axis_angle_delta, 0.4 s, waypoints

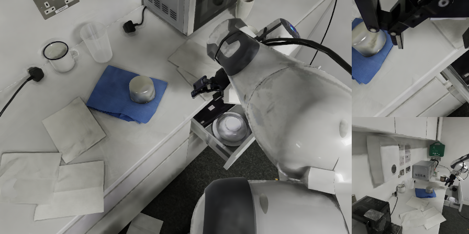R 496 -251 75, 26 41 -87, -24 -85 -47, 87. Camera 173 38 741, 40 -23 -89, -49 -87 0

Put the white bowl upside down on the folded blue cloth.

position: -5.9 -11.2 -4.9; rotation: -0.64 0.19 0.74 30.3; gripper: 8.7
